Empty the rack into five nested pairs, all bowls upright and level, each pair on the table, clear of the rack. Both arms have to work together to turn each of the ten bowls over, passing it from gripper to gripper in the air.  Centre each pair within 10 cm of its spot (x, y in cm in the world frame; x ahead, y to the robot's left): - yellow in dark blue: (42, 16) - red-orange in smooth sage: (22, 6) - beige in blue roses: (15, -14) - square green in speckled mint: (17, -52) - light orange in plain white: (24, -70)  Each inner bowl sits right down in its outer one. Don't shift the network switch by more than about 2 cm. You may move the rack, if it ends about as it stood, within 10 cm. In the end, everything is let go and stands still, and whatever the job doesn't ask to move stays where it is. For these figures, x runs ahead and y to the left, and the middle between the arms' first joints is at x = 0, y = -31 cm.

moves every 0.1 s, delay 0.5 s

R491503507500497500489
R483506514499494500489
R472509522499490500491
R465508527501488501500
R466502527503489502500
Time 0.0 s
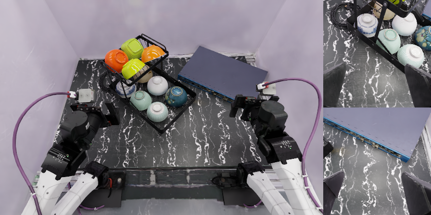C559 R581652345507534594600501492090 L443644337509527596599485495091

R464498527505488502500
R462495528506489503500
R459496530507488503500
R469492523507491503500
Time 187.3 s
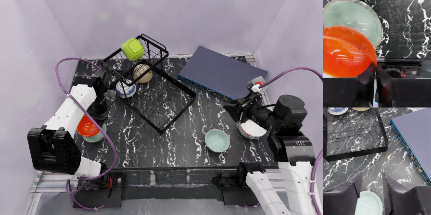C559 R558638337445527579582501557031 L428677332484599502597516483003

L495517509
L495525509501500499497
L497528509503500499497
L500527510505501499497
L502526511507501498497
L502522512507501498497
L502519512506501499497
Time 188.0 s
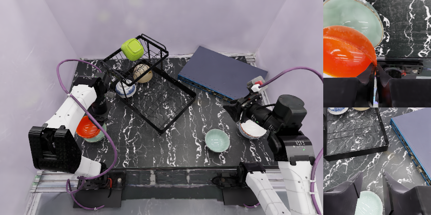C559 R558638337445527579582501557031 L427680331483599499597516483003

L502516512505500499497
L502515510504500499497
L502511507503500499497
L502507506503500499497
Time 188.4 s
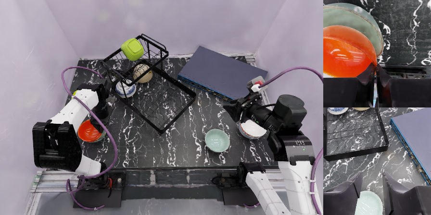C559 R558638337445527579582501557031 L426688330483599498597516483003

L502504504
L502504504
L502502504502500498514
L502503504502500498506
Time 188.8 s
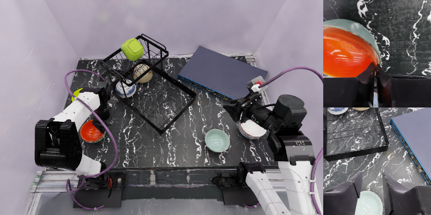C559 R558638337445527579582501557031 L426693332483599501597516483003

L502502504502500498505
L503501504
L502501503
L502501503
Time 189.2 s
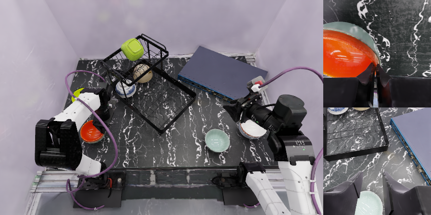C559 R558638337445527579582501557031 L426694332483599501597517483004

L501501503
L501499502501500500505
L501497502501500500505
L501492501
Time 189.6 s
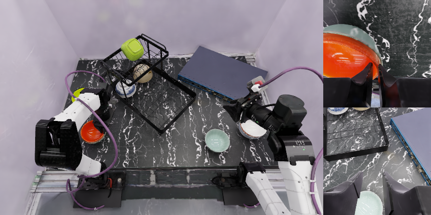C559 R558638337445527579582501557031 L426694332484599502597516483009

L502487500
L503480500
L504473500
L504462505505502498500
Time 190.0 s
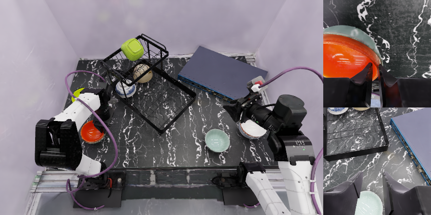C559 R558638337445527579582501557031 L426694332484599503597516483011

L504454507509505497500
L504442511515508496540
L505434514519511495540
L506431518521513495540
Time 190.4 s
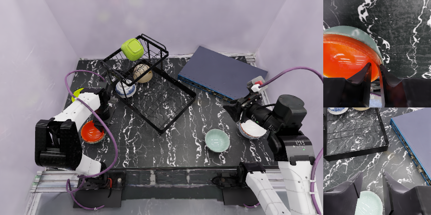C559 R558638337445527579582501557031 L426693333484599503597517483013

L507433520521514495526
L509437522520515496521
L512438524520515496510
L514439528521516496500
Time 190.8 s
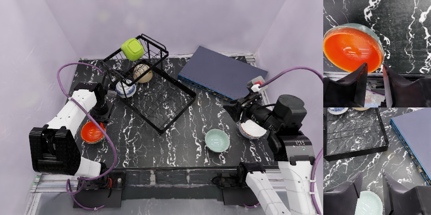C559 R558638337445527579582501557031 L427682337487598513597516481038

L517438530523516496500
L520439533524517496500
L522439537525517496500
L524439543526517495500
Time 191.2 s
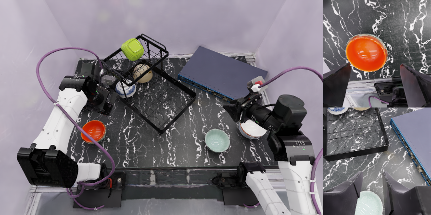C559 R558638337445527579582501557031 L429664345494593536595516473077

L527441547526518495500
L530447552526518496500
L533450555526519496500
L534457554525518497500
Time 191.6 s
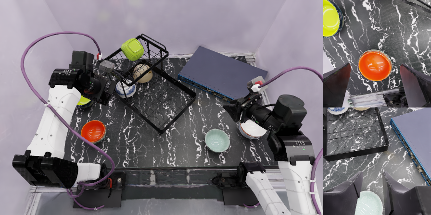C559 R558638337445527579582501557031 L432650354503585553591519464077

L533462553525517497500
L531466549523516497500
L531471548522515498500
L531477549521515498500
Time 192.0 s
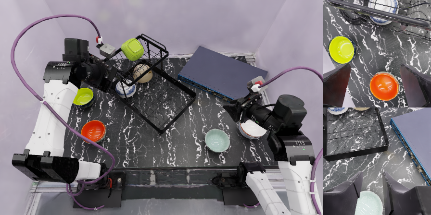C559 R558638337445527579582501557031 L436638365512574567587524458077

L532481550521515498500
L533486549521515498500
L532491547521515499500
L533495545520514499500
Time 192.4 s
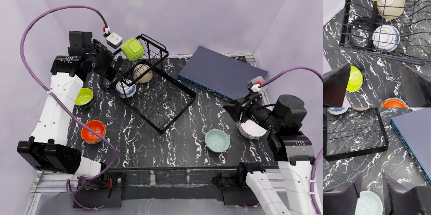C559 R558638337445527579582501557031 L444633381525560576581530449077

L532495542519514499500
L530492538519512499500
L526490531517511499500
L523488525516510499500
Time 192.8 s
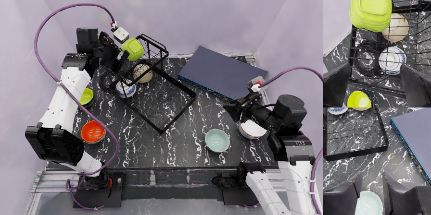C559 R558638337445527579582501557031 L450633395534550580575537445077

L520485518513508499500
L518486515511507499500
L517488512510506499500
L517489511509506498500
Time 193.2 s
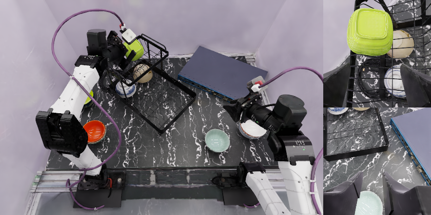C559 R558638337445527579582501557031 L456639406542541581569543442077

L516490510508506498500
L516491509508506499500
L516493509507506499500
L516493508507505499500
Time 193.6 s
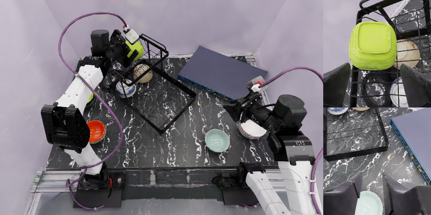C559 R558638337445527579582501557031 L459639412545535582566548443077

L514492506506505499500
L513490503505504499500
L512489502505504499500
L511489501505504499500
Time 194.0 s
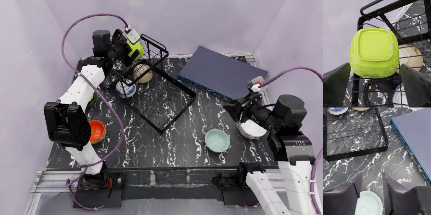C559 R558638337445527579582501557031 L460640414547532582565550443077

L511489501504503499500
L511490500504503499500
L509491500503503499500
L507492501503502499500
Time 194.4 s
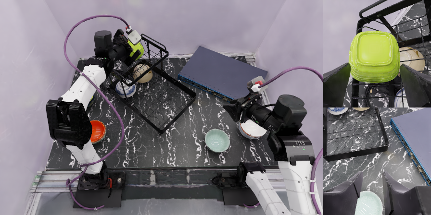C559 R558638337445527579582501557031 L461641416549531582564551443077

L502494501
L500496501
L500497501
hold
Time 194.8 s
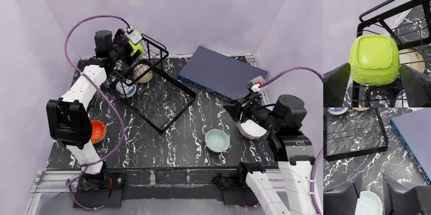C559 R558638337445527579582501557031 L463640416550529581563552443077

hold
hold
R496501501498498503500 L503500505501500500495
R493501502496497506500 L506501510502501499495
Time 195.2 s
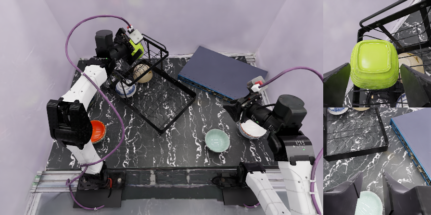C559 R558638337445527579582501557031 L464638416552527581563553443077

R489502503494496508500 L508503515503501499500
R486503502492495510500 L509503518504502499500
R484503501491495511500 L507500516504501499500
R483502500491494512500 L504498513503500499500
R482502500491494512500 L500499508
R482502500491493512500 L498500505
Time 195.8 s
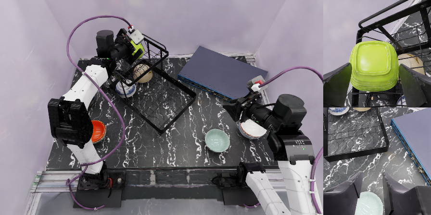C559 R557638337444527578582502558031 L465639417552527581563553443073

R482502499490493512500 L497500503
R482503498490493512500 L497499503
R482502498490493512500 L497499502500499500494
R481502497490493512500 L497499502500499500494
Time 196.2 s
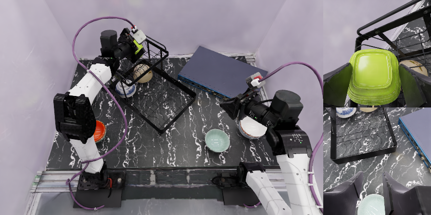C559 R554639339440528575580514559031 L468641422554524581562554443073

R482502497490493512500 L498500502500499500491
R482503497490493512500 L498501501499499500495
R482504497489493512500 L499501500499500500488
R482505496489493511500 L499502500499500500491
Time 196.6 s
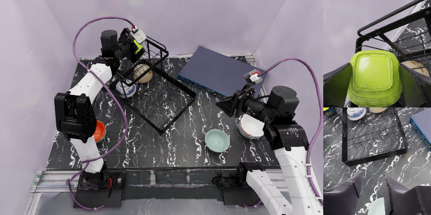C559 R551639340435527570576526560031 L468641423554523581562554443072

R483506496488493511500 L499502500499500500479
R483507496488493511500 L500502499499500500480
R484507496488493511500 L500497499499500500481
R484507495488493511500 L501491498499500500482
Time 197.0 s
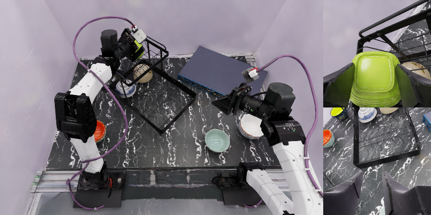C559 R547638341429525566570537561031 L468641423554523581562555444063

R484507495488493511500 L501484498499500500482
R484507494488493511500 L501478498500500500482
R484505493489493511500 L501475495500499497490
R484505494488492511500 L501475492500498494490
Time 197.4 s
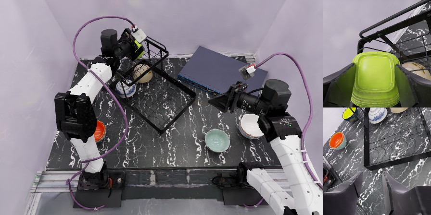C559 R543638342424524561564548560031 L468640423554523581562555444060

R485506494488492511500 L502471484497496487490
R485506495487493511500 L503460476496495481490
R485506493487493510500 L505447468496493476490
R485504493488493510500 L507436460497493473490
